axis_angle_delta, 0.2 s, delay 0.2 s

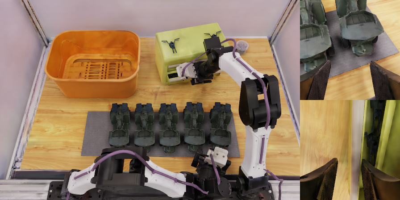R 468 -169 73, 22 44 -87, 91 22 34, 36. L 122 -189 69, 91 -35 -22, -36 -93 -1, 64. Camera -183 21 969, 51 2 -86, 1 -100 -1

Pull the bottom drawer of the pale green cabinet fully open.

right position: -0.1 -0.1 0.1; rotation: 0.14 -0.98 -0.16 0.5
left position: 0.0 0.0 0.0; rotation: 0.43 0.48 -0.77 0.1; gripper: 6.5
